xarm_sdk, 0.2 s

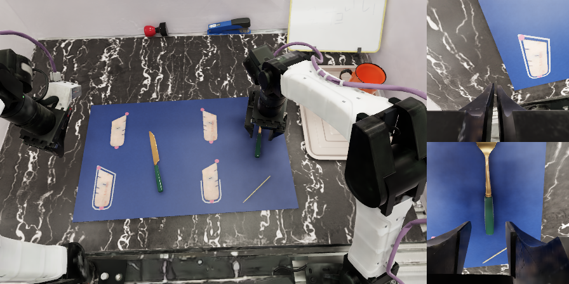R 357 -121 46, 15 -3 -99, -15 -99 0, 44. L 266 369 120, 15 -5 -99, -26 -97 1, 0. Camera 2 -1 702, 44 2 -90, 2 -100 -1
right.set_servo_cartesian([356.6, -121.3, 46.4, 179.8, -8.6, -8.8])
right.set_gripper_position(416)
left.set_servo_cartesian([265.9, 368.6, 119.7, 179.6, -9.1, -14.8])
left.set_gripper_position(0)

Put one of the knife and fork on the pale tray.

right.set_servo_cartesian([355.6, -125.1, 22.1, 179.1, -8.9, -9.4])
right.set_gripper_position(410)
left.set_servo_cartesian([265.9, 368.5, 119.8, 179.6, -9.2, -14.9])
